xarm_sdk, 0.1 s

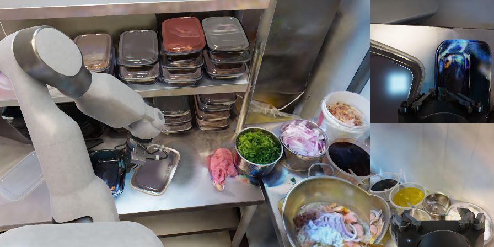R 662 -319 302, 79 21 -58, 28 -96 2, 88. L 101 492 45, -36 13 -92, -87 30 39, 7. Camera 106 -73 922, 25 60 -76, 92 -39 0
right.set_servo_cartesian([661.8, -319.3, 302.3, 177.5, -54.7, 18.2])
right.set_gripper_position(850)
left.set_servo_cartesian([100.6, 491.8, 44.5, 157.3, 0.1, -108.8])
left.set_gripper_position(66)

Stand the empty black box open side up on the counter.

left.set_servo_cartesian([99.3, 493.1, 36.8, 157.3, 0.1, -107.9])
left.set_gripper_position(0)
